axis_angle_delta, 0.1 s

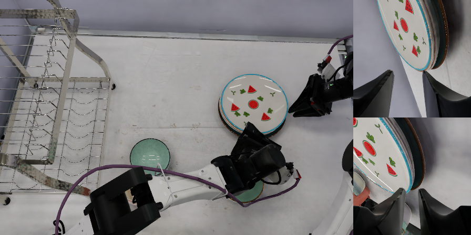R 427 -327 79, 17 54 -82, -27 -78 -57, 20. L 336 -174 108, 75 -40 -53, -46 26 -85, 40. Camera -9 25 908, 43 0 -90, 3 -100 1

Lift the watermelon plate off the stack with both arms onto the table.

right position: 0.5 1.0 -1.1; rotation: 0.12 0.46 -0.88 0.4; gripper: 2.0
left position: 0.0 0.0 0.0; rotation: -0.81 0.55 0.22 0.1; gripper: 4.0
